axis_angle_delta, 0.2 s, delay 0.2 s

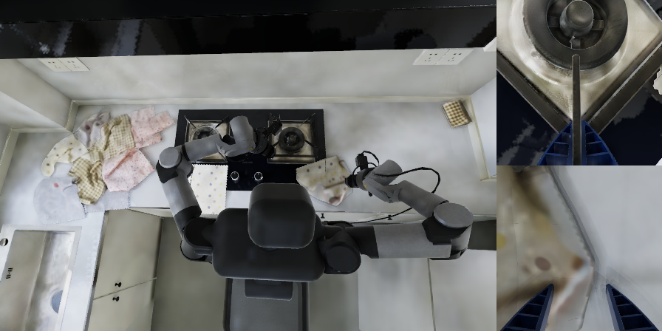R 268 -388 23, 19 1 -98, 2 -100 -1, 47. L 392 -15 102, 12 -40 -91, -68 -70 21, 5. Camera 0 4 1196, 28 7 -96, 3 -100 -7

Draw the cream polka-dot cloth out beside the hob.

right position: 0.1 -0.7 0.0; rotation: -0.23 -0.97 -0.10 0.4; gripper: 4.8
left position: 0.0 0.0 0.0; gripper: 0.0
